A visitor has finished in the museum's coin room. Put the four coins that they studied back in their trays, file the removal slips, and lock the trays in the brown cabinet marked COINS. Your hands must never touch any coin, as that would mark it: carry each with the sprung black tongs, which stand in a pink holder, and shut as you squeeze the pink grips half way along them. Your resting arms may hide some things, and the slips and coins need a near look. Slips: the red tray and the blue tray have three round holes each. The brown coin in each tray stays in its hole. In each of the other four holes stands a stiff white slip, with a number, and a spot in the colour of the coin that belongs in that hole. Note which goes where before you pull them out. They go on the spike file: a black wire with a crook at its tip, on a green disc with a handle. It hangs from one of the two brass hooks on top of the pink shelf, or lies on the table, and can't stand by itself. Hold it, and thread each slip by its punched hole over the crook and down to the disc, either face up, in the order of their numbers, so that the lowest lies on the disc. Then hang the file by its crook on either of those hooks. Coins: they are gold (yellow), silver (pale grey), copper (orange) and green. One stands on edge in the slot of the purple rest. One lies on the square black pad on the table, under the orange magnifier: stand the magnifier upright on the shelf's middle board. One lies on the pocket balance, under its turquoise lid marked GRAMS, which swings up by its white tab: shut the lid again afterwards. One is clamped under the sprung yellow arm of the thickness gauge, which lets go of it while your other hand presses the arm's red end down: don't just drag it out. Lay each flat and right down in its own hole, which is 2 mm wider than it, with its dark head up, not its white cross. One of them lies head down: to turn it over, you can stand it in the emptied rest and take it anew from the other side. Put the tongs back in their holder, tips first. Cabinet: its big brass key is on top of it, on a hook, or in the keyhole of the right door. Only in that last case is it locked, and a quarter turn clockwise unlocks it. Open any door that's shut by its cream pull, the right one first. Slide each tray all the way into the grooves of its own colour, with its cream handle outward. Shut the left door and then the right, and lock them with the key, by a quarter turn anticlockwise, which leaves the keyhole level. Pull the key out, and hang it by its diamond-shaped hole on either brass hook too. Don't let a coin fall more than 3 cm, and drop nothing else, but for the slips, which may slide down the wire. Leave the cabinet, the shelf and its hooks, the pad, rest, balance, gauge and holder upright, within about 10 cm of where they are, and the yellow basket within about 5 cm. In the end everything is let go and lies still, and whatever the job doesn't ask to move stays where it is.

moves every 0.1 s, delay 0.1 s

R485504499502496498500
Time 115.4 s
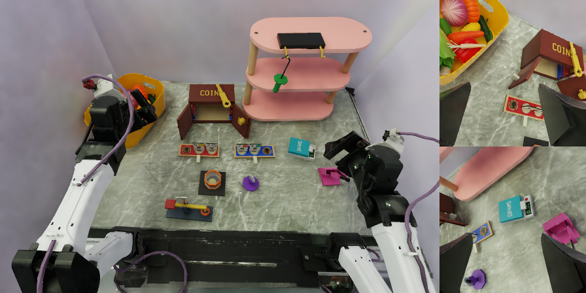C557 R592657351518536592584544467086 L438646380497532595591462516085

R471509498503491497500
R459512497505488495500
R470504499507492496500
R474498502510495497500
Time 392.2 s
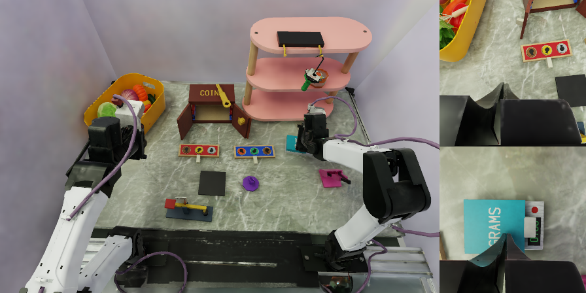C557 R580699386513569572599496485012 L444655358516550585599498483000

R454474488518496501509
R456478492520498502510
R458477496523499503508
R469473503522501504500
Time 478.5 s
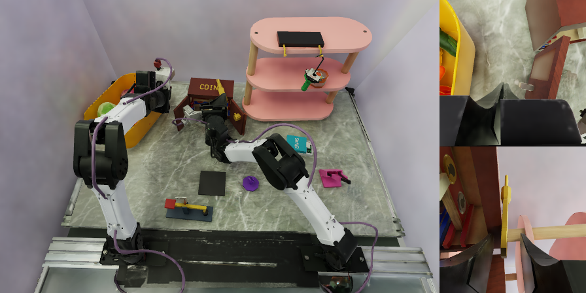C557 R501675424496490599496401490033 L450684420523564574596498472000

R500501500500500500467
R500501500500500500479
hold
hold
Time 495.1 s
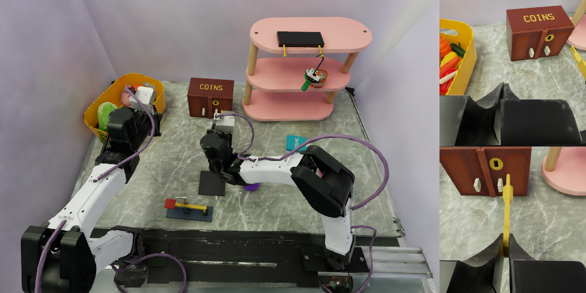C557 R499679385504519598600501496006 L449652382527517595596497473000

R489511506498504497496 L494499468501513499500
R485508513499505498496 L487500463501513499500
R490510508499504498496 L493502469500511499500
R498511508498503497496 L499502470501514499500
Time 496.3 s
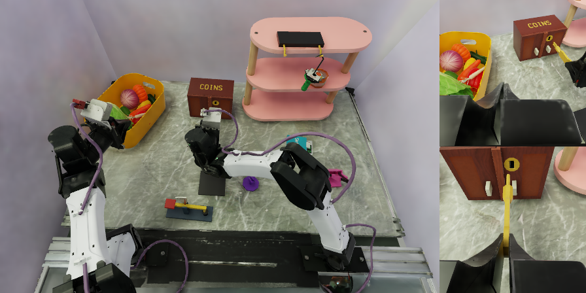C557 R493682391508519598600501491006 L433642368537507593593500463000

R502505512 L513512492497507498500
R502505512499499497496 L512512493497506498500
R501504509499499498496 L510511494497505498500
R501504507499499498496 L507508496498503498500
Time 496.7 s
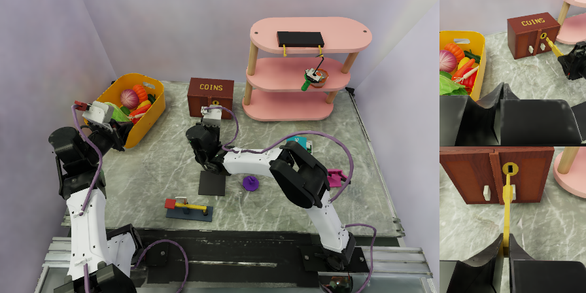C557 R494682395509519598600501490006 L436644367541508591591499459000

R501503507 L504505498
R500503506 L502502499
R501504507499499498496
R502505505498499497496
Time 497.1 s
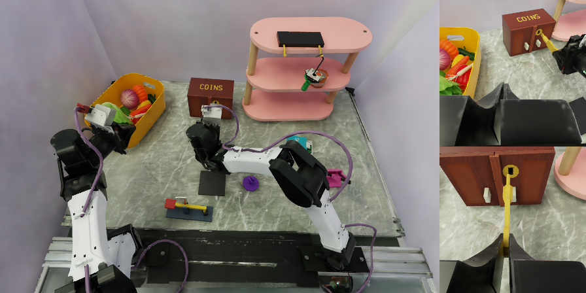C557 R494682396509519598600502490006 L437646366542508590591498458000

R502505504498499497496
R501505503498499497496
R502505503498499497496
R502505502498499497496
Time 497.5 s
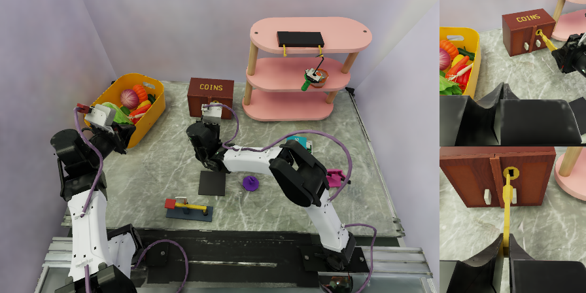C557 R493682396509519598600502491006 L437646366542508590591498458000

R502505501499499497496
R501503500
R500502499
hold
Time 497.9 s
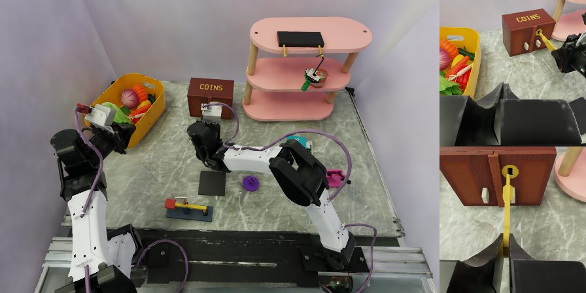C557 R494683397508520598600499492006 L437646366542508590591498458000

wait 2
R501501501
R501502502
R502502504
R502502505
R503501506
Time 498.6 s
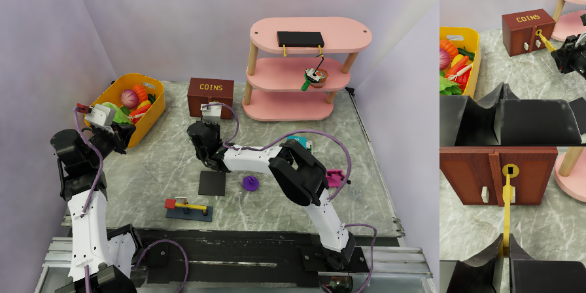C557 R494683397508520598600498492006 L437646366542508590591497458000

R502500507
R501499506
R500498505
R500497505
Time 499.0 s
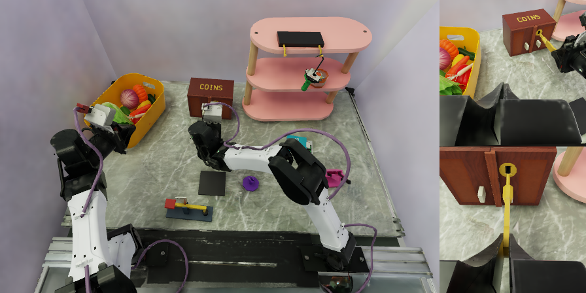C557 R495684398509521597600497492006 L437646366542508590591497458000

R499495505
R499495505502500503496
R499495505501500503496
R499495504502500503496
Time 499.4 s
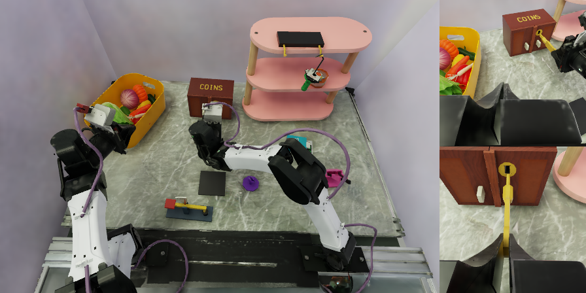C557 R495685399508521597600497492006 L437646366542508590591497458000

R499495504502501503496
R498495503502501503496
R499495503
R499495503
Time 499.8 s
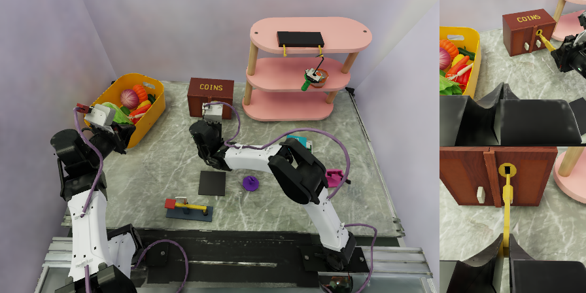C557 R495685399508521597600497492006 L437646366542508590591497458000

R499494502
R499494502
R499496501
R500498501
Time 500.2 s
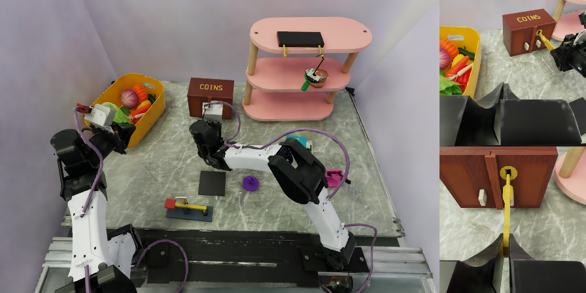C557 R495684400508520598600499492006 L437646366542508590591497458000

hold
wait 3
R501500501
hold
R502500501
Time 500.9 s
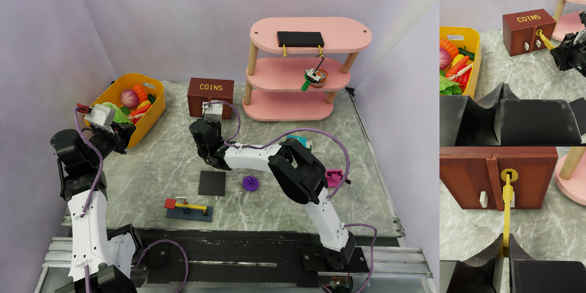C557 R495683400508520598600500492006 L436646366542508590591497458000

R502501501
R501501501
R501502502
R501502502
R500502502
R500500503
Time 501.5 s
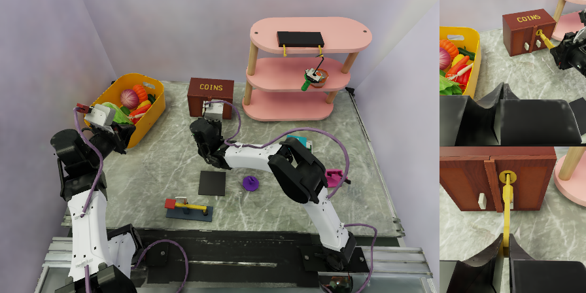C557 R496684401509520598600500491006 L436646366542508590591497458000

R499500503
R500500504
R500500504
R500500504
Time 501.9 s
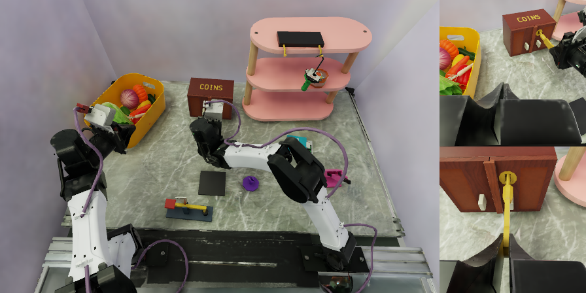C557 R495684401509519598600500491006 L436646366542508590591497458000

R501499504
R501499504
R501499503
R501499503
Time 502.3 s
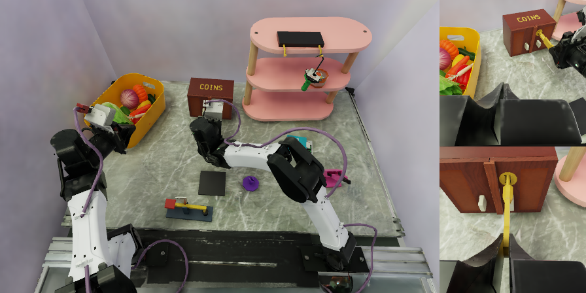C557 R495684402509519598600500491006 L436646366542508590591497458000

R501499502
R501499502
hold
hold
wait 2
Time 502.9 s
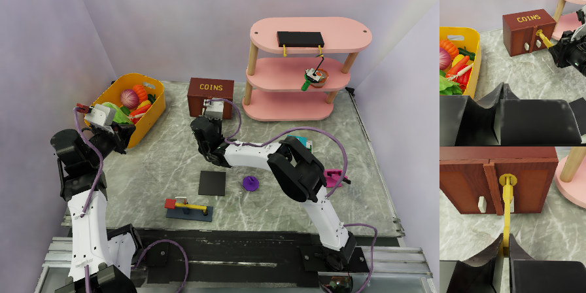C557 R495684403508520598600501491006 L436646366542508590591497458000

hold
R500500501
R500500503
R500499505
R500499506
R500500507
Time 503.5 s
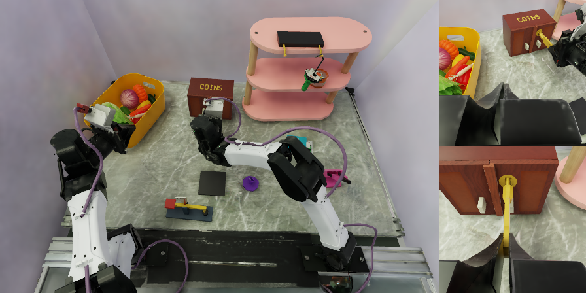C557 R495684404508520598600499492006 L436646366542508590591497458000

R500500507
R500499507
R500499506500500500496
R500499504
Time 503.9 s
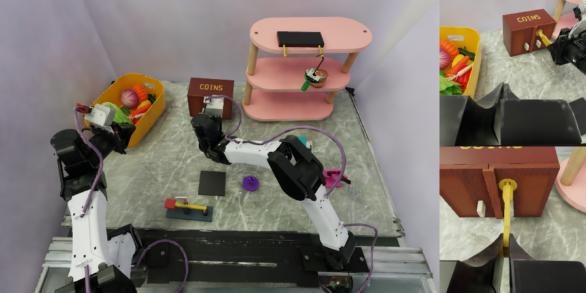C557 R496683405508520598600499492006 L436646366542508590591497458000

R500499503
R499499502500500497496
R499500502500500494496
R499499502500501489496
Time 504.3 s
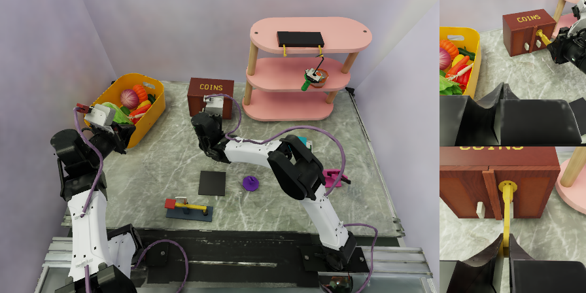C557 R496683406508521597600497492006 L436646366542508590591497458000

R499500500500501486496
R499500499500501483496
R499500499500501481496
R499500499500500479496
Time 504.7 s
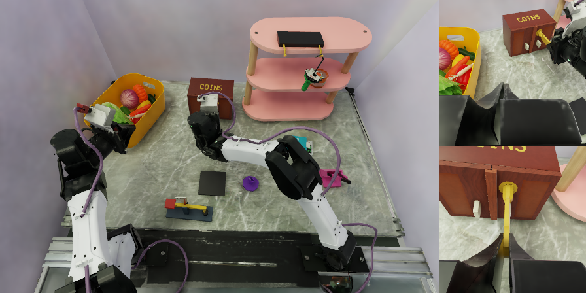C557 R495683406512521597598482492006 L436646366542508590591497458000

R499500499500500478496
R499499499500500477496
R499499499500500477496
R498499499500500477496
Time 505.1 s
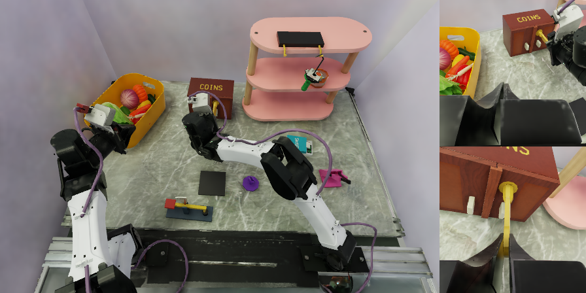C557 R495683407516519597592462492006 L436646366542508590591497458000

R498499499499500477496
R498499499499500476496
R498499499499500476496
R498499499500500477496
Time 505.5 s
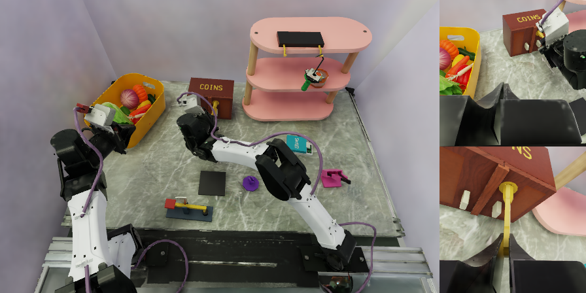C557 R494683407520517596581442493006 L436646366542508590591497458000

R498499499500500478496
R498499499500499479496
R498499499500500479496
R498499499500500479496
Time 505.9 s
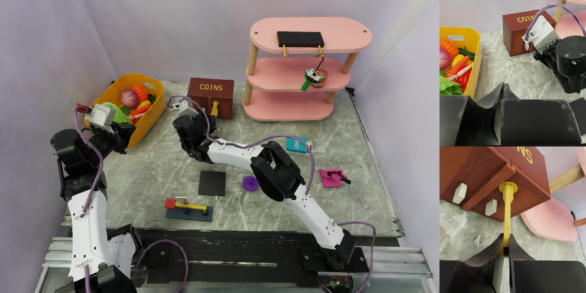C557 R494683407523515596567426495006 L436646366542508590591497458000

R498499499500500479496
R498499499500500480496
R498499499500499480496
R497499499501500480496
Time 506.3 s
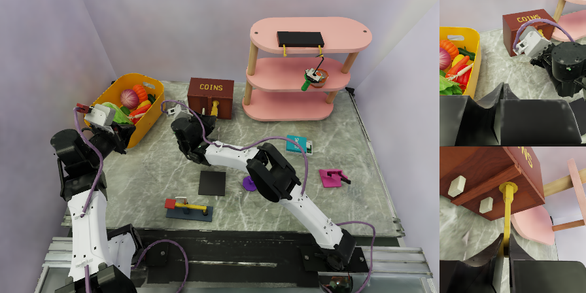C557 R493683407526511596550413497006 L436646366542508590591497458000

R497499499501499481496
R497499499501500482496
R498499499500499482496
R497499499500499483496
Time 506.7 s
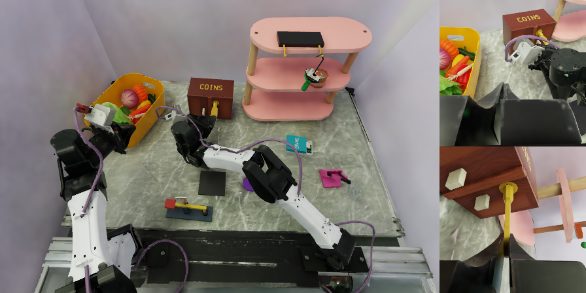C557 R493684407528507596532405498006 L436646366542508590591497458000

R497499499500499483496
R497499499501500483496
R497499499501499484496
R497499499501499485496
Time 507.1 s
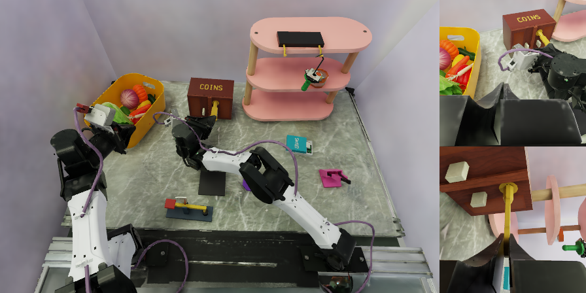C557 R493684407529504596515401499006 L436646366542508590591497458000

R497499499500499485496
R497499499500499485496
R497499499500499486496
R497499499501499486496
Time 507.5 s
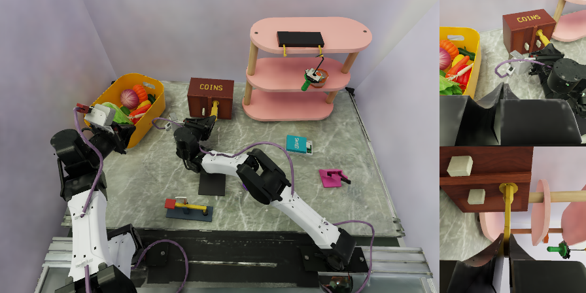C557 R493684407529501596500400501006 L436646366542508590591497458000

R497499499501499487496
R497499499501499489496
R497499499501498490496
R497499499501498493496
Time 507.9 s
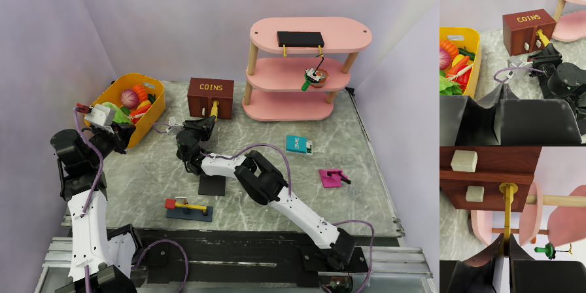C557 R492684407529498596488401502006 L436646366542508590591497458000

R497499499501498495496
R498499499501498497496
R498499499
R498499499
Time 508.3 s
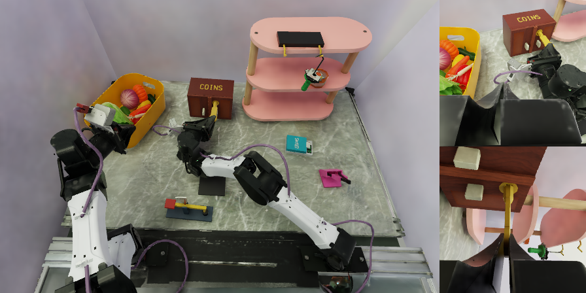C557 R492684407529497596482402503006 L436646366542508590591497458000

R498499499
R498499499
R498499499
R498499499
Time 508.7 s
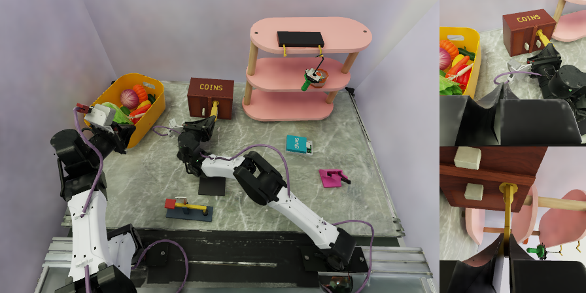C557 R492684407529497596482402502006 L436646366542508590591497458000

R498499499
R498499499
R498499500
R498499500
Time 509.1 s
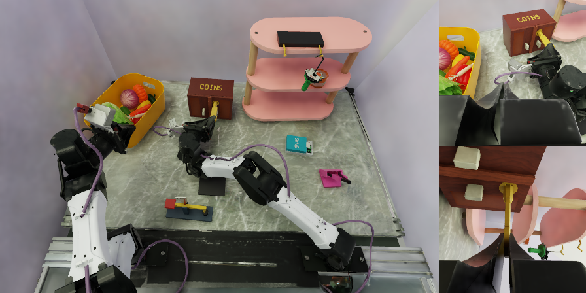C557 R492685407529496596483401501006 L436646366542508590591497458000

R498499500
R498499500
R499498499500500503496
R499497498500500505496
R499497496500499507496
R500496495500500508496
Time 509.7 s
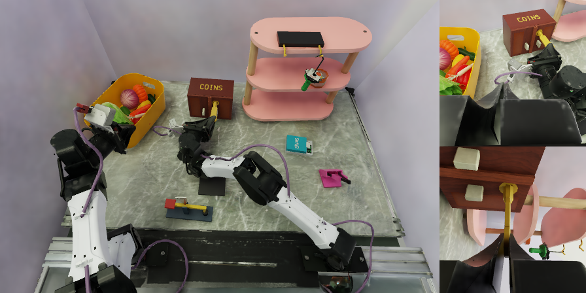C557 R492685407528496596486401500006 L436646366542508590591497458000

R500496493499500507496
R500496492499501505496
R500496490498501503496
R500496488498502502496
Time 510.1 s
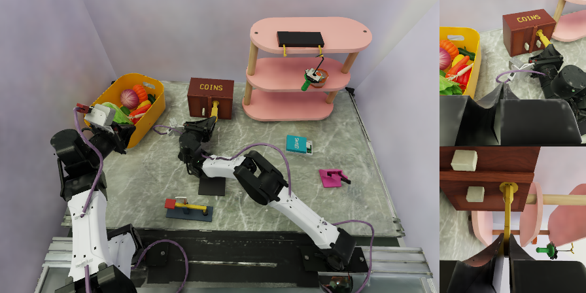C557 R493685406527497596492400499006 L436646366542508590591497458000

R500496485498502502496
R499496484498502501496
R499496482498502501496
R499497482498502502496
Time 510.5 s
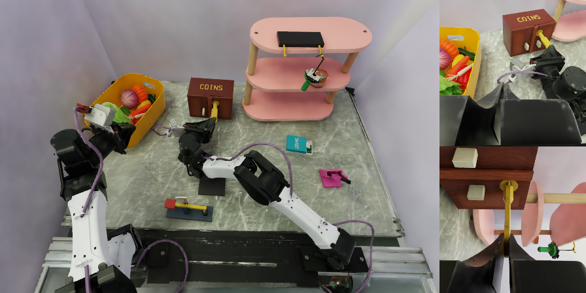C557 R493685404527497596493400499006 L436646366542508590591497458000

R499497481498502502496
R499497480498503502496
R499497482498503501496
R499497483498503500496
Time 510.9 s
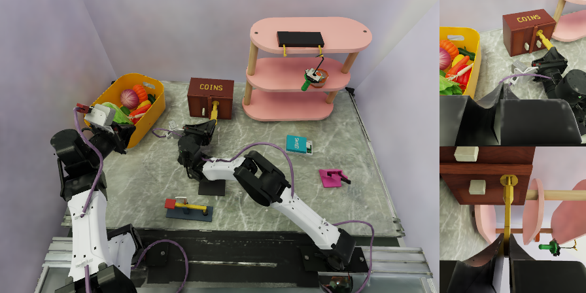C557 R492685402527498596495400499006 L436646366542508590591497458000

R500497483
R501495485
R502492487499503501496
R502488489500503502496
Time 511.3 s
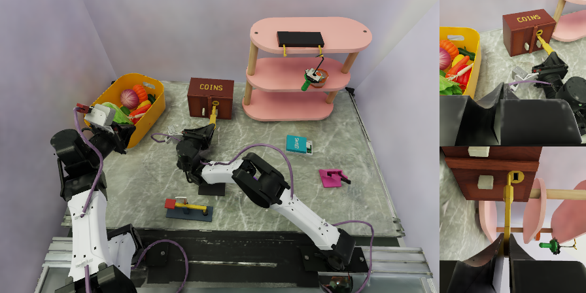C557 R491687399525499597493400501006 L436646366542508590591497458000

R503486490500504503496
R503486491501504503496
R502486492501504503496
R502487492501503502496
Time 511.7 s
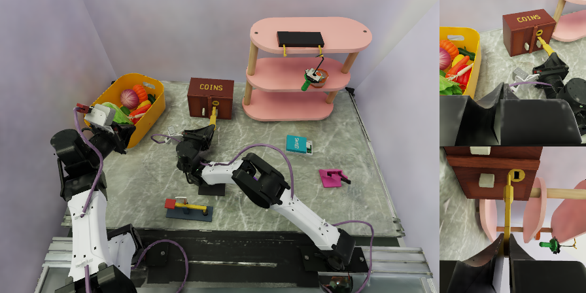C557 R492687398526499597494400500006 L436646366542508590591497458000

R502488492500503501496
R501488493
R501490495
R501495498
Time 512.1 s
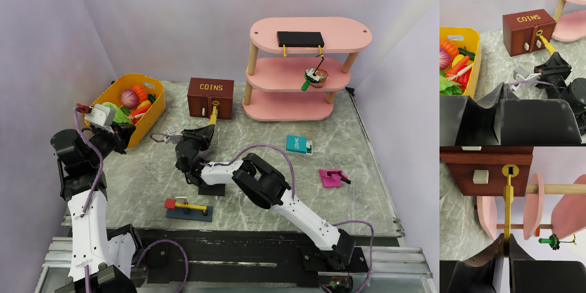C557 R492683396528498596496400499006 L436646366542508590591497458000

R501503500
R501507501498500498496
R501508502
R500507501
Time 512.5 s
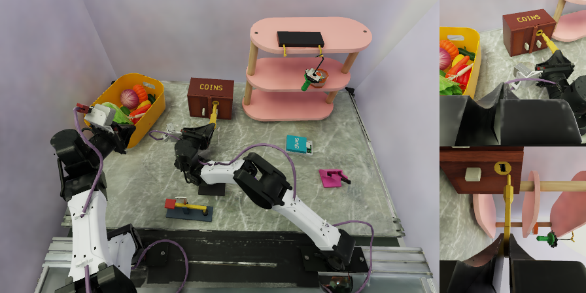C557 R492683396529499596495400500006 L436646366542508590591497458000

R500505502
R500503502
R500502502
hold
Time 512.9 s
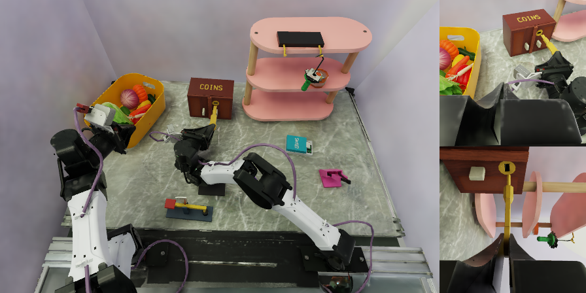C557 R492683396529499596495400501006 L436646366542508590591497458000

hold
R502489492498499502496
R503477483495498504496
R504472480495498504496
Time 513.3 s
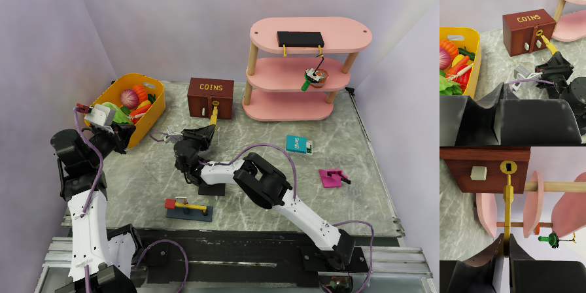C557 R493685395528502596494400504006 L436646366542508590591497458000

R504462482492496511496
R505465485488494515496
R511478487483492515496
R515486488479491515496
